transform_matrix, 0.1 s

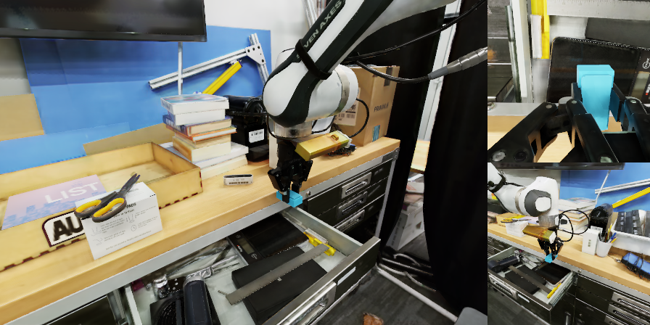R 556 -51 13, -1 -2 -100, -4 100 -2, 32. Camera 164 342 331, 78 -50 -38, -55 -83 -3
matrix: -0.999 -0.043 -0.007 0.556 -0.043 0.999 -0.022 -0.051 0.008 -0.022 -1.000 0.013; gripper: 0.032

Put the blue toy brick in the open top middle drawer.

matrix: -0.999 -0.034 -0.001 0.556 -0.034 0.999 -0.003 -0.052 0.001 -0.003 -1.000 -0.027; gripper: 0.000
